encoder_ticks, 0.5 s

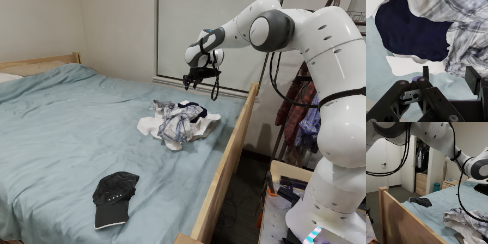R joints -29 41 -5 -81 6 146 -11, 697 -446 363, 35 -22 -91, 42 91 -5, 53. Camera 156 532 707, 45 -77 -46, -84 -53 6
1723,2509,1988,1123,2115,3706,1926,53

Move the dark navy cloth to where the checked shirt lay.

1711,2453,1977,1001,2142,3823,1960,53
